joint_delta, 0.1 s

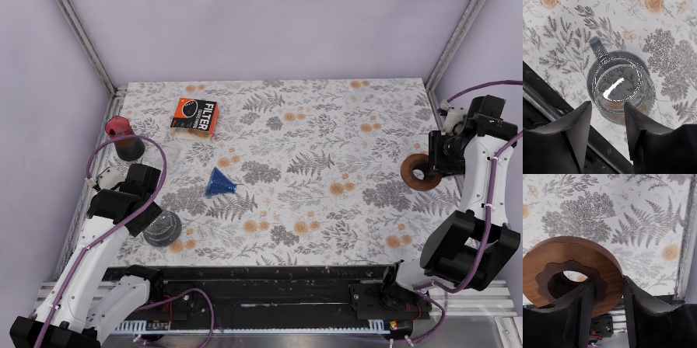R joints -25 83 79 -64 -8 -19, 273 -418 189, 40 -3 -92, -8 -100 0, 31. L joints -14 50 46 -67 -29 -58, 170 326 137, 41 40 -82, 75 -65 5, 36. Camera -181 9 953, 51 2 -86, 0 -100 -2

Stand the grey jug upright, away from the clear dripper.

R500500500500500500469 L509495449523470466499
